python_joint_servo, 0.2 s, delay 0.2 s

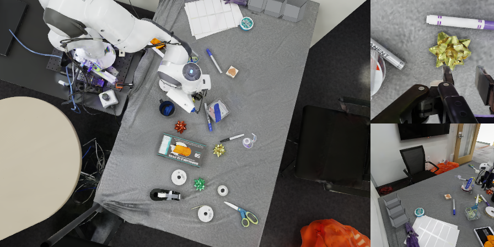R joints -23 15 13 -130 -6 145 -74, 530 -83 138, 0 0 -100, -92 39 0, 30. Camera 601 -371 1312, -4 12 -99, 96 30 0
arm.servo_j([-0.395, 0.264, 0.234, -2.266, -0.100, 2.526, -1.283])
arm.gripper.move(0.030)

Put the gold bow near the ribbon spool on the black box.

arm.servo_j([-0.374, 0.351, 0.215, -2.258, -0.140, 2.600, -1.251])
arm.gripper.move(0.075)
